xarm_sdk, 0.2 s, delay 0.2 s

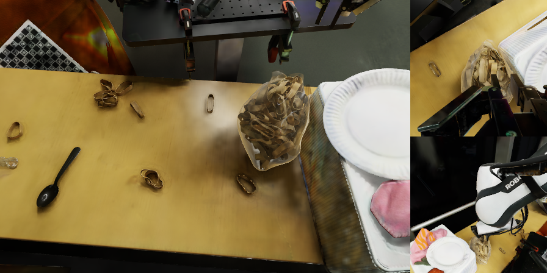R 493 116 299, -2 3 -100, 57 82 1, 20. Camera 853 -121 596, -46 4 -89, 8 100 1
arm.set_servo_cartesian([492.8, 116.0, 298.7, 179.1, -1.9, 145.0])
arm.set_gripper_position(190)

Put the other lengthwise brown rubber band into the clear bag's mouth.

arm.set_servo_cartesian([497.8, 115.3, 300.5, 180.0, 0.0, 144.4])
arm.set_gripper_position(188)
